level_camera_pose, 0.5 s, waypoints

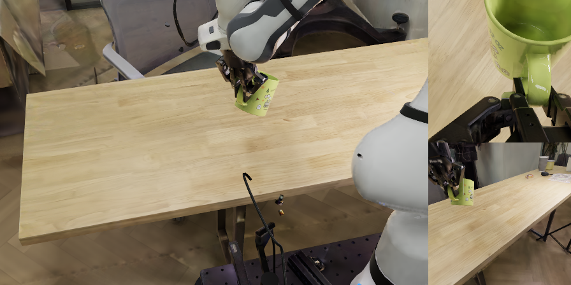R 66 764 930, 8 99 10, 77 0 -63, 18. Camera 920, 0 71 71, 100 0 0
R517691482508599510577500437018

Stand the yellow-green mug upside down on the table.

R514694485452583473549500413000
